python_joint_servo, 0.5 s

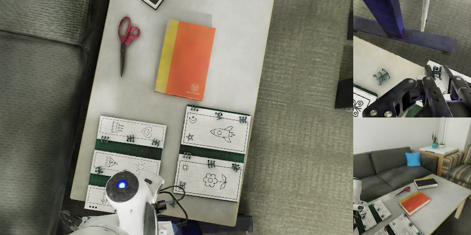R joints 30 70 1 -121 24 164 -8, 242 154 56, -44 -11 -89, -23 97 -1, 19. Camera 506 109 965, 5 -5 -100, 0 -100 5
arm.servo_j([0.529, 1.213, 0.017, -2.105, 0.416, 2.871, -0.143])
arm.gripper.move(0.019)

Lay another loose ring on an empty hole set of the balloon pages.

arm.servo_j([0.589, 1.249, -0.001, -2.033, 0.381, 2.805, -0.130])
arm.gripper.move(0.008)
